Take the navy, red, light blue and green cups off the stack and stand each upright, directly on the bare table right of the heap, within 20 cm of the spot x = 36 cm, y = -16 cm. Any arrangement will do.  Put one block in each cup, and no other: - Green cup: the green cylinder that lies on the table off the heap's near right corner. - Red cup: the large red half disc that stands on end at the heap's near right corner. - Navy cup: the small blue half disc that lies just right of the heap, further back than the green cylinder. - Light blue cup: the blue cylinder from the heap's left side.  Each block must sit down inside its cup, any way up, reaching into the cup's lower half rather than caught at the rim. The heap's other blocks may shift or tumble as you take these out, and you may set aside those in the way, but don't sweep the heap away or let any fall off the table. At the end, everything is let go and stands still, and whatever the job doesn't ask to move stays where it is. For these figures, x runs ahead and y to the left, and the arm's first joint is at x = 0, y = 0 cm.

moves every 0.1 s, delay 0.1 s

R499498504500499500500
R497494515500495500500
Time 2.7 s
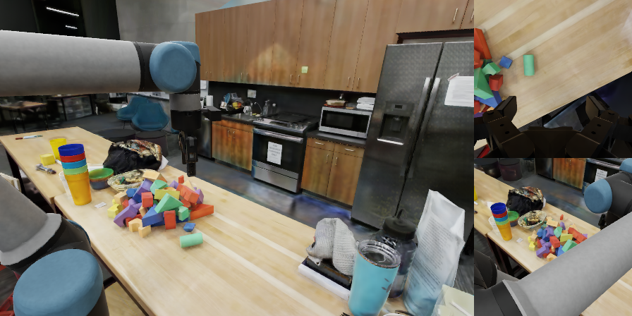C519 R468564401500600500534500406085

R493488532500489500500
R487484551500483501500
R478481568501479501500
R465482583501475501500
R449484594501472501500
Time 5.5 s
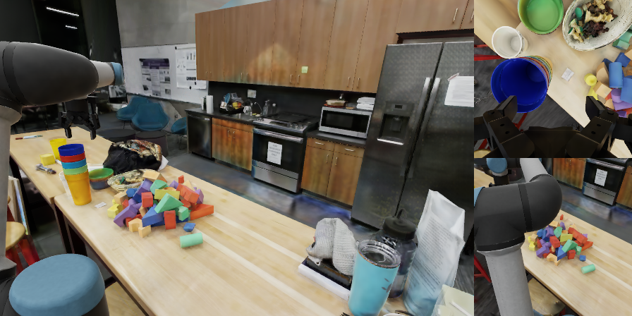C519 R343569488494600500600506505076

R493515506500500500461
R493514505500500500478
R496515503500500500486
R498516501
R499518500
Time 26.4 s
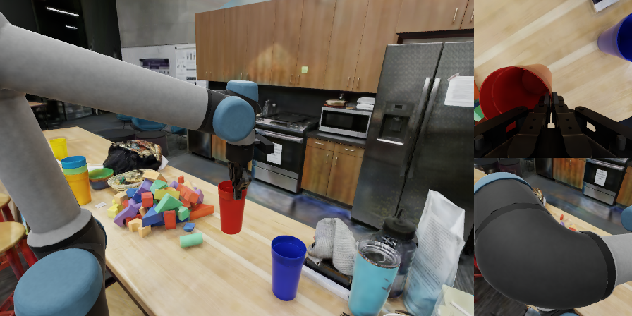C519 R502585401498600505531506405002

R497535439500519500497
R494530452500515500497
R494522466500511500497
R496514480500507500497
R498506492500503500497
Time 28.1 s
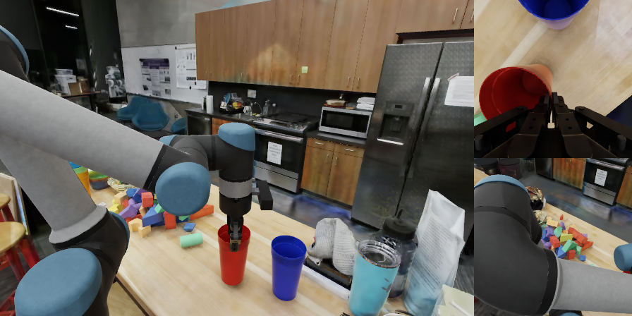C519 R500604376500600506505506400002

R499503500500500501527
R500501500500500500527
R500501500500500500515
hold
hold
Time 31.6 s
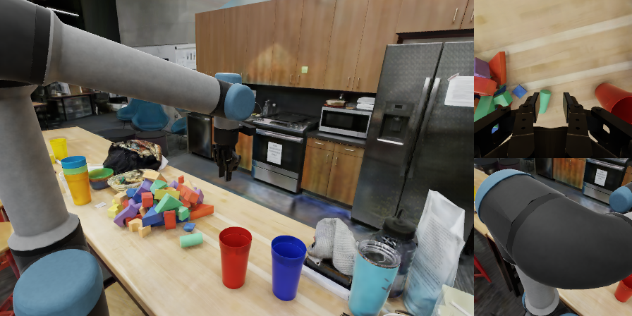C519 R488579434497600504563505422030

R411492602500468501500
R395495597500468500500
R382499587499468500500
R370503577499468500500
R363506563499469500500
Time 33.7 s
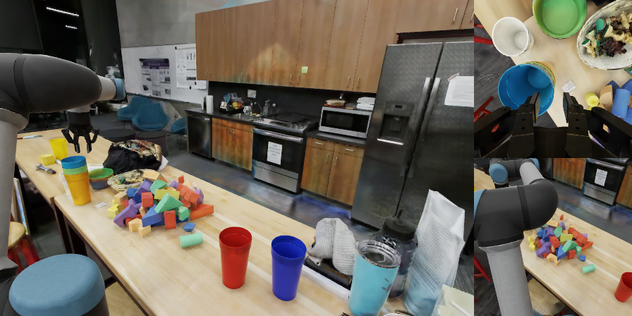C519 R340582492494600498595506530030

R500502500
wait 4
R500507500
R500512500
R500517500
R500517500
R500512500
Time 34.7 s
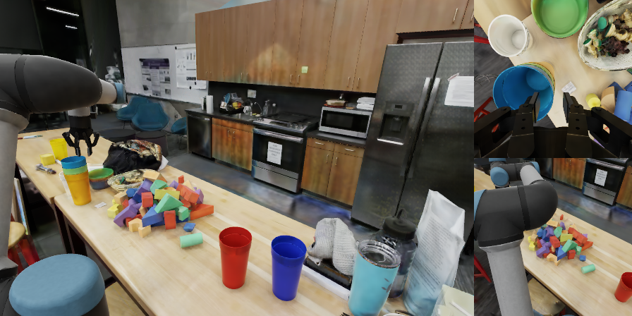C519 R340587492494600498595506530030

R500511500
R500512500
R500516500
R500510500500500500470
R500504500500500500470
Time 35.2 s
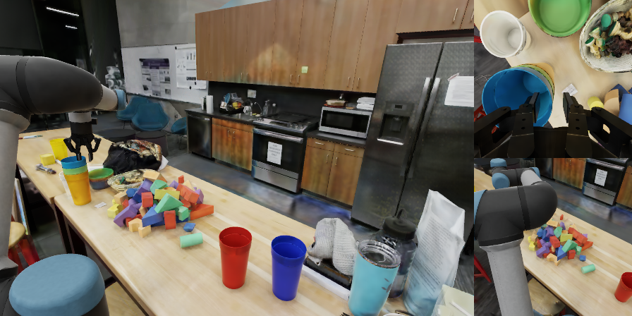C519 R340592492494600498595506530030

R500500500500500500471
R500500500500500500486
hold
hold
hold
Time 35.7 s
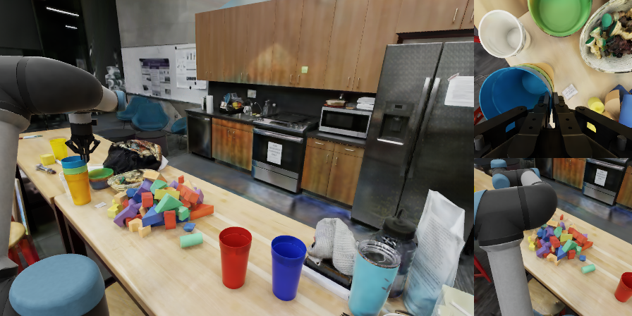C519 R340593492494600498595506530003

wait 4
R500488500
R500476500
R500456500
R500443500
R500433501
R500431501
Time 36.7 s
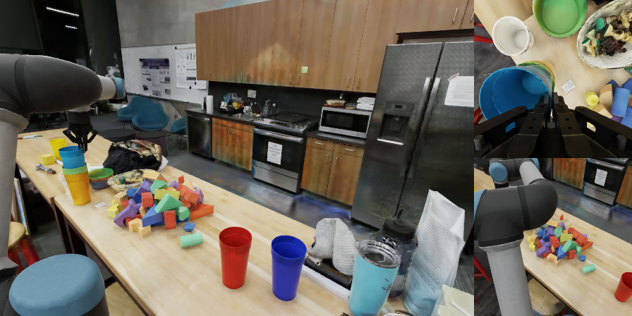C519 R340579492495600497595506530003

R500430500501504500497
R500431500501508500497
R500441500501511500497
R500451500501512500497
R500473500500508500497
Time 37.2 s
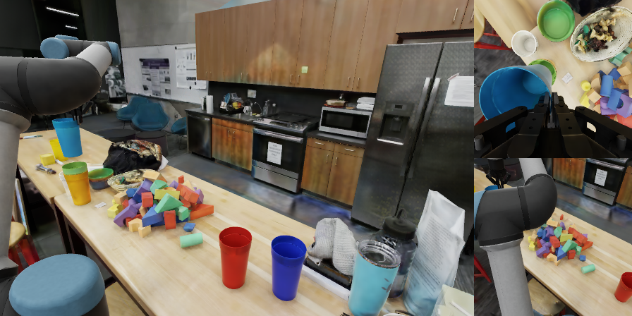C519 R340550493494600499598506521003

R500488500500504500497
hold
hold
R500497500
R500497500
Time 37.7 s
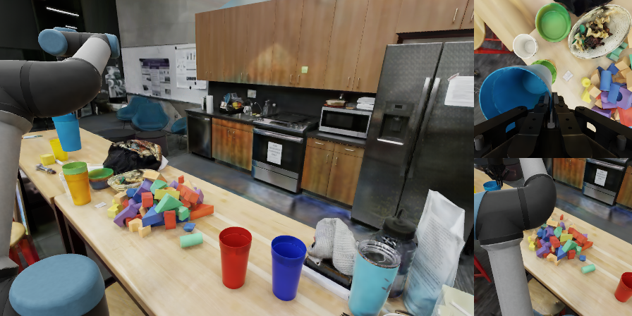C519 R340546493494600499599506516003

R500498500
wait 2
R506500502
R521503508
R545506517500502500497
R570510525500503500497
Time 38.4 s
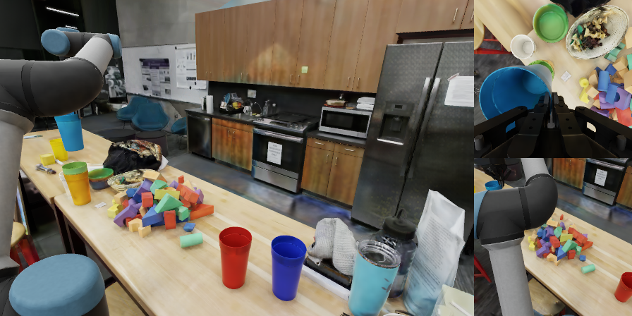C519 R344546494494600499599506516003

R595513529500504499497
R616517527501505499497
R635520521501506499497
R650523510501506500497
R602515503500504500497
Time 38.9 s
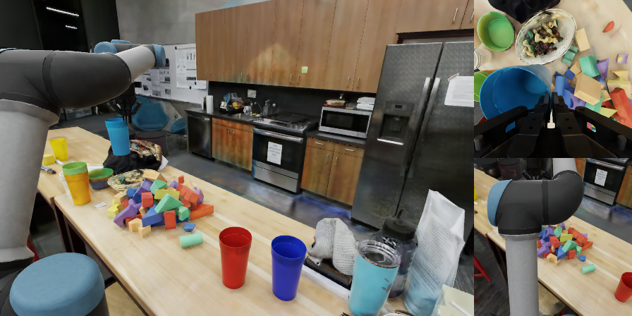C519 R391554505495600499600505508003

R607517493500504500497
R622521482500505500497
R610519482501504500497
R610520470501505500497
R618525454501506500497
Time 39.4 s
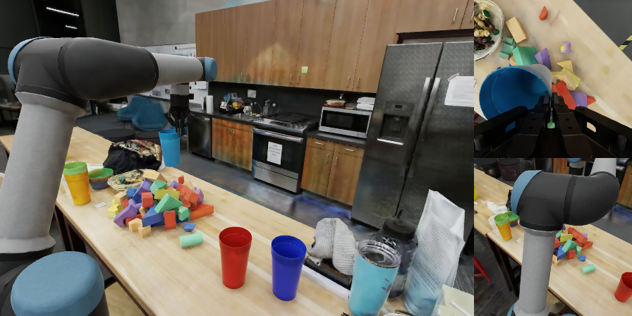C519 R442564500495600499600505502003

R606522457500505500497
R599522447500505500497
R601526433500505499497
R589524438500505500497
R578523432501504499497
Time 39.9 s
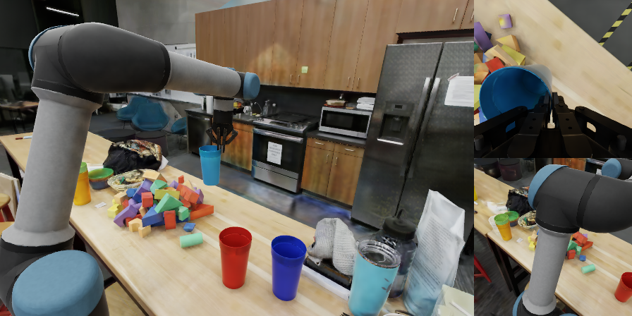C519 R490576476495600500600505493003

R574525421501505500497
R566523428500505500497
R554521429500505500497
R548523423500504500497
R557532396500506500497
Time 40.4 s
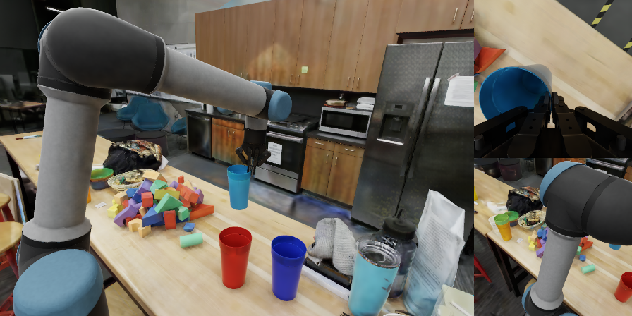C519 R517587446495600500599505486003

R542527406500505500497
R529524419500505500497
R519519434501503500497
R511514451501503500497
R506508470
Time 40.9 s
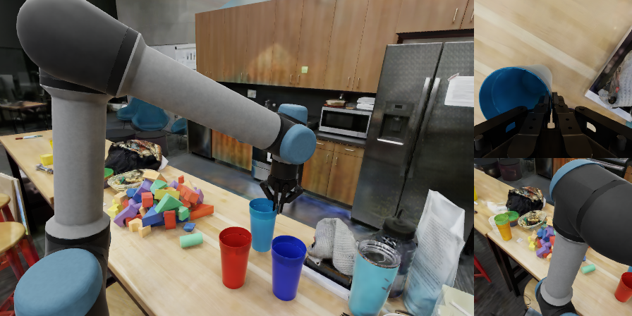C519 R533598408494600501598506479003

R502503486
R501500496
hold
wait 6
R500506500
R500512500
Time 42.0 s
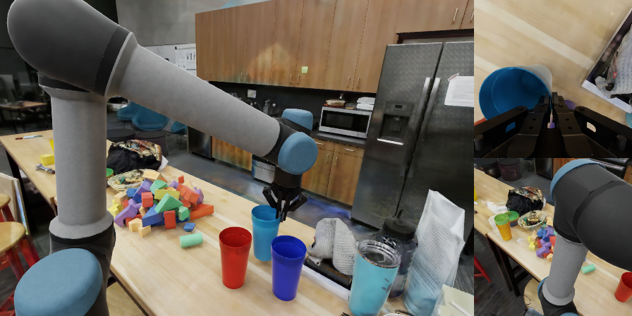C519 R534600403494600501597506478003

R500513500
R500510500
R500508500
R500508500
R499508500
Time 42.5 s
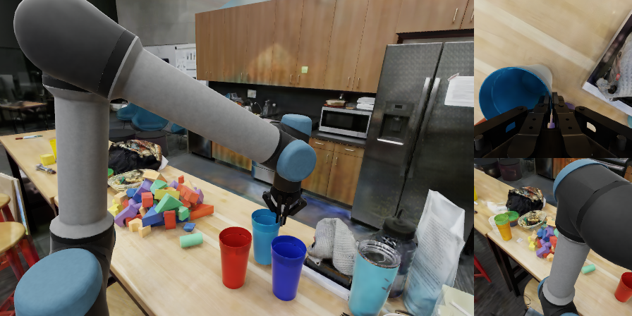C519 R534604403495600502597505478003

R499506500499500500527
R499504500499500500527
R500503500500500501527
R499503500500500501514
R499502500
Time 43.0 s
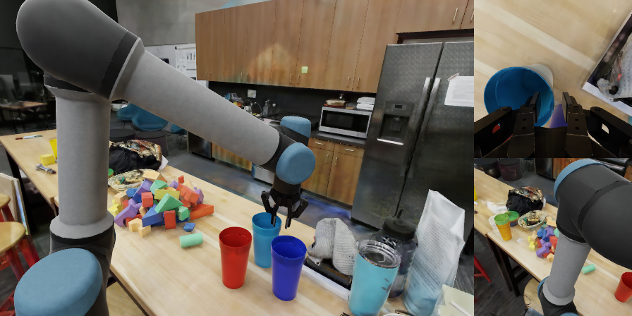C519 R534605403495600501597505478029

hold
hold
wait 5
R500490500
R500479500
R501470500
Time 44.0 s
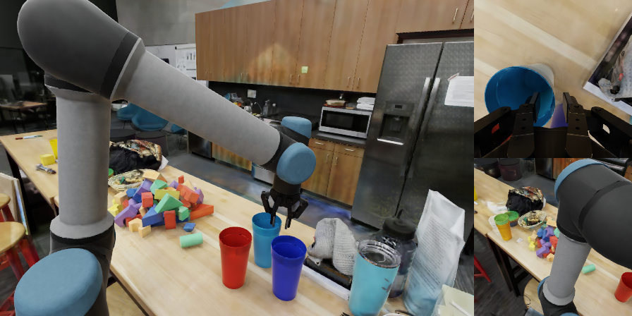C519 R534604403494600501597506478030

R501469500
R501480500
R500490500
hold
hold
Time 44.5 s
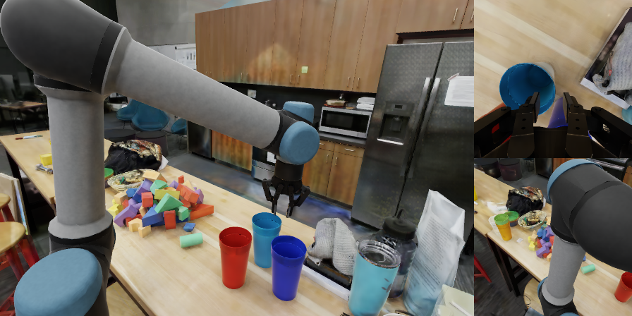C519 R534595403494600501597506478030

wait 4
R499500504
R495499515500499500500
R490497531500497500500
R482496549500495500500
R474495564500494500500
R463495578500494500500
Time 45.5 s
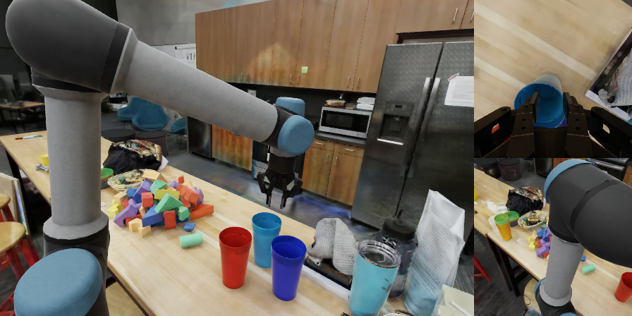C519 R530593415495600501598505482030

R450495588500493500500
R435495596500492500500
R420495600499491500500
R404495601499491500500
R388496598499490500500
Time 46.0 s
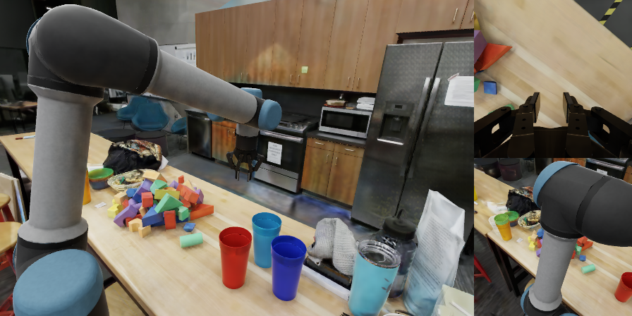C519 R503590455495600500600505494030

R372497591500490500500
R413500556500493501500
R405501549500494501500
R389501546499493501500
R399501540499493500500
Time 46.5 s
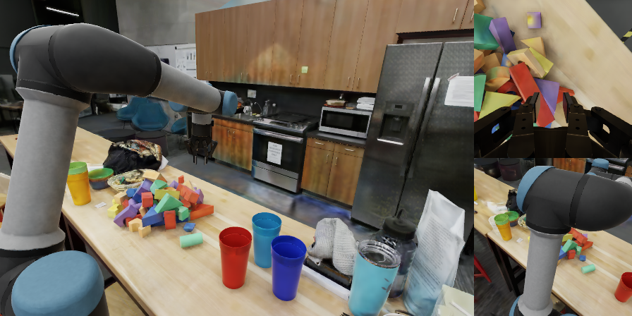C519 R464588484495600500600505505030

R396502529499493500500
R383502522500493500500
R395502520500494500500
R398503509499494500500
R391503502499494500500
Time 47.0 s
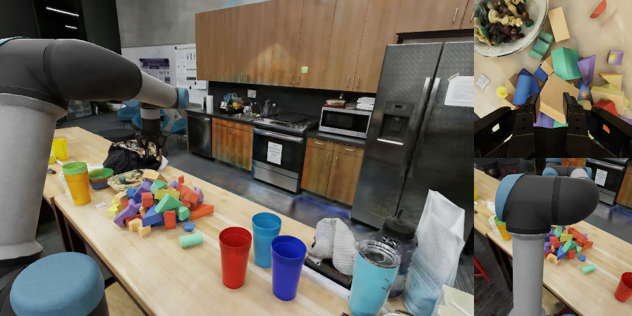C519 R408588500495600500598505517030

R355503496499492500500
R370504487500493500500
R388505481499494500500
R409505480499495500500
R432505483499496500500
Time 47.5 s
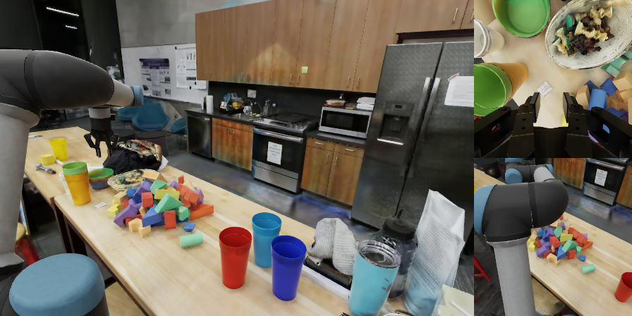C519 R355588496495600499596505527030

R459504488
R482504494
R495503499
R499503501
R499503500
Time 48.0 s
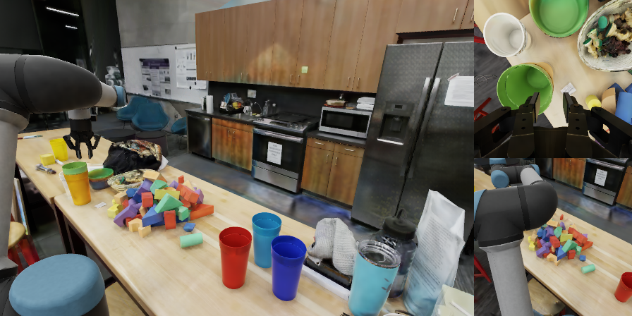C519 R341589492495600499595505530030

R499503500
R499503500
hold
hold
hold
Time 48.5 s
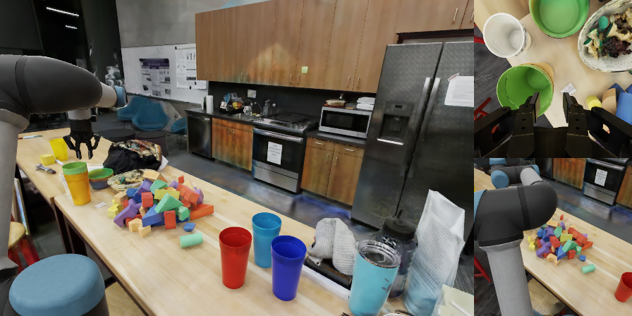C519 R340589493495600498595505530030

R500507499
R500512499
R500517499
R499517500
R499513500
R499513500
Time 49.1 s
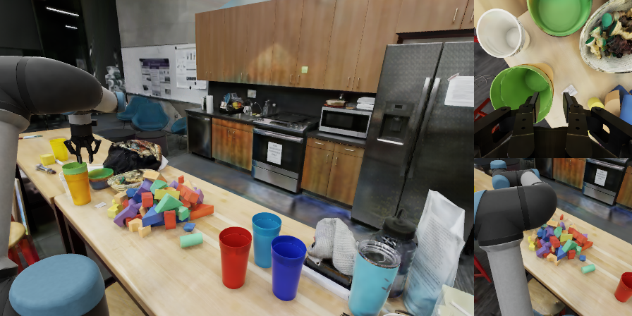C519 R340594492495600498595505530030

R500514499
R500517499
R500511500500500500470
R500505500500500500470
R500501500500500500471
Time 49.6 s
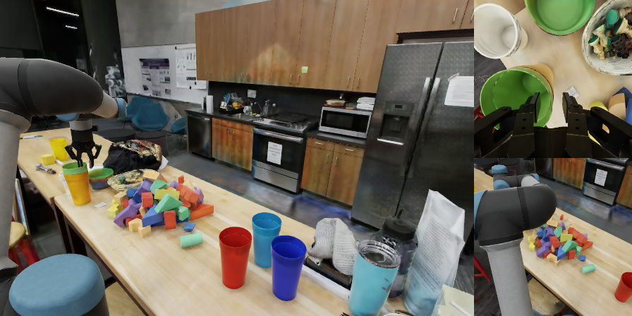C519 R340600492495600498595505530021

R500501500500500500487
hold
hold
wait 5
R500489500
R500478500
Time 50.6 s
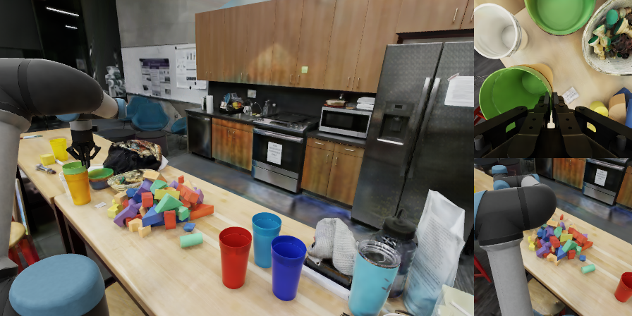C519 R340600492495600498595505530003

R500459500
R500447500
R500436500
R500434500
R505434497501497500497
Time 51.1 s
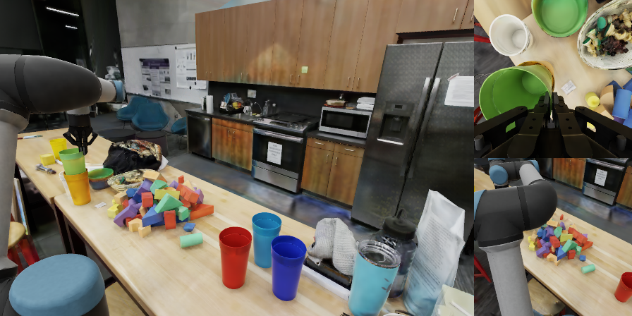C519 R340581492495600497595505530003

R510436493501494500497
R523442484501488501497
R532446479501485501497
R538450475501482501497
R537451476501481500497
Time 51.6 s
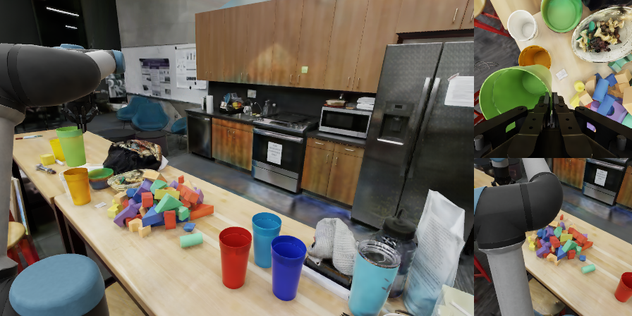C519 R348557487495600497590506544003

R538452475501481500497
R538452475500481500497
R533458478500484500497
R528464482500487500497
R517478490501493500497
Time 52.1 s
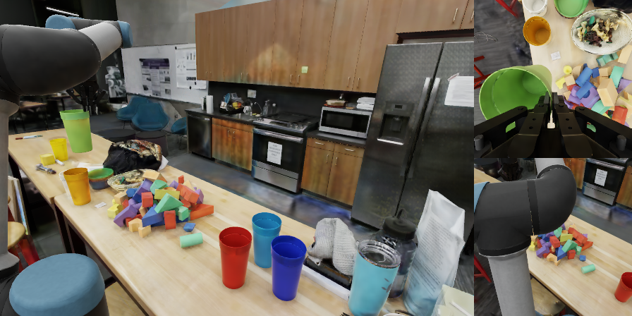C519 R362540477496600495575507566003

R509487495501497500497
R503495499
R502495499
R502495499
R501497499
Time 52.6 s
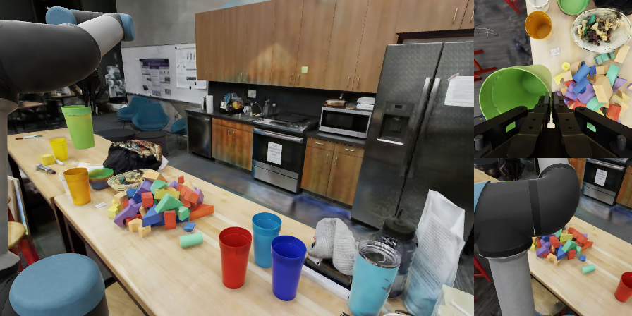C519 R366535475496600495571506570003

R501498499
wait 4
R505501501
R517504503
R535508504501498500497
R555514504501497500497
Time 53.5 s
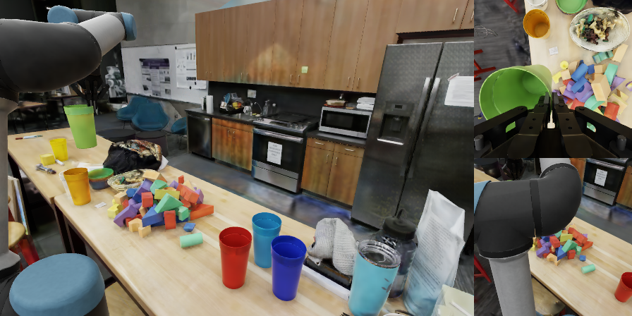C519 R369535475496600496571506570003

R572519501501496500497
R586524496500496499497
R597529488500495499497
R604534478500494499497
R607539467501494500497
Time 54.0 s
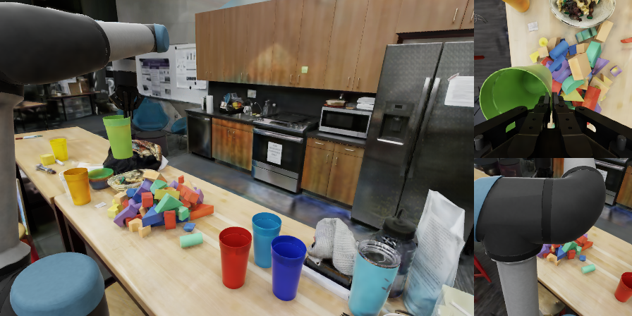C519 R400543474497600496567505574003

R605542456501494500497
R601546445500494500497
R593549436500493500497
R583552428499493500497
R571553424500493500497
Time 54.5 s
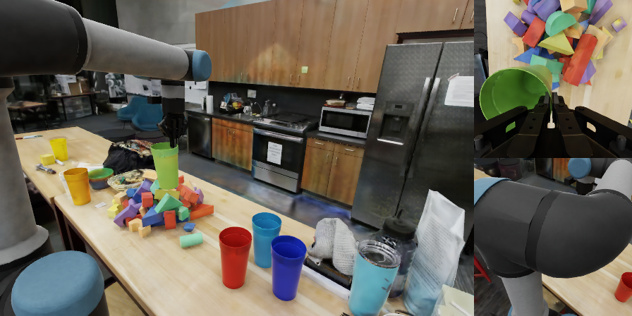C519 R450565450497600496558504581003

R558553422499494500497
R545551423500494500497
R533549428499495500497
R522545435500495500497
R514540444499496501497
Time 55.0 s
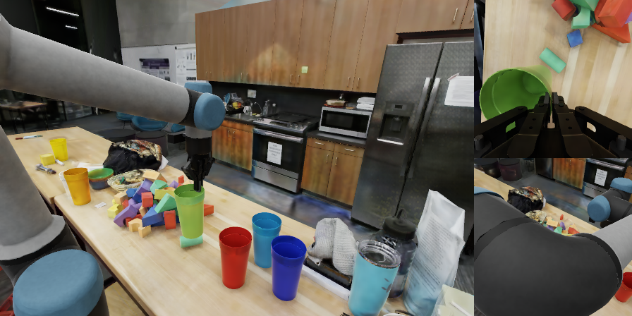C519 R473588417498600495550505586003

R508533454500496501497
R504525466
R501516479
R500507491
R500502498
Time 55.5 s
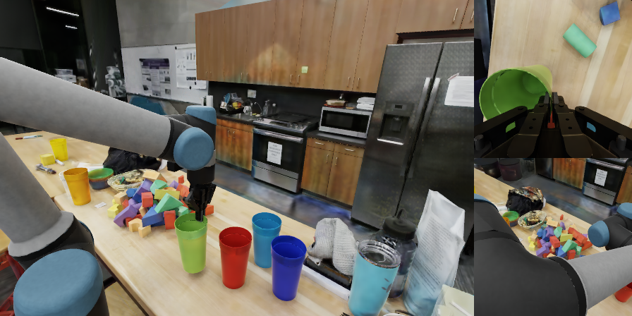C519 R476599400497600495547505588003

hold
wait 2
R500507500
R500513500
R500514500
R500510500
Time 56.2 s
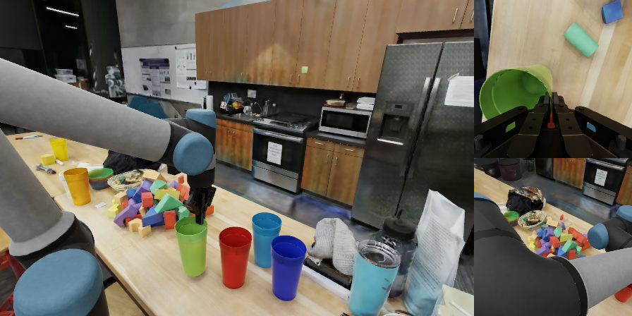C519 R476602400497600495547505588003

R500507500
R499507500
R499507500
R499505500500499500527
R499503500500499500527
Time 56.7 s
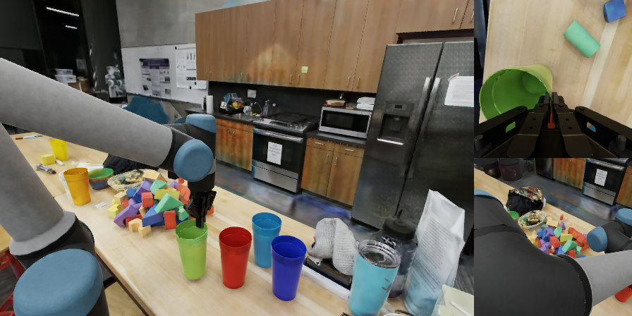C519 R476604400497600495547505588003

R499501500499499500527
R499501500499500500515
hold
hold
hold
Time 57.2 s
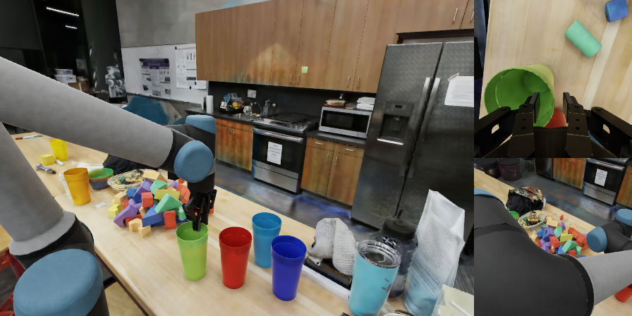C519 R476605400498600495546506589030

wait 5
R500489500
R500478500
R500463504501499502522
R500457509501497503522
R499456521501494506521
R497461530501491508508
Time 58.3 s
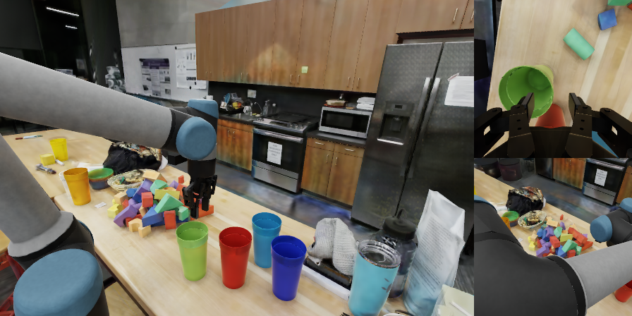C519 R475593402495600495544507590048

R497469531502491509500
R497474526502492508500
R499485514501496505500
R500493506
hold
